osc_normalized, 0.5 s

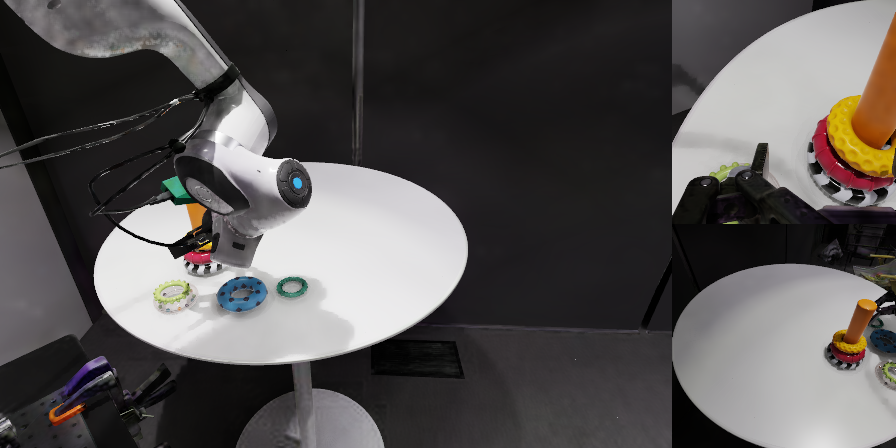R 431 183 106, -12 82 -56, 99 17 3, 88. Camera 170 -488 518, 60 62 -50, 71 -70 -1

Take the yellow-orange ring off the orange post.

[0.126, 0.097, 0.006, -0.002, 0.000, -0.001, -1.00]
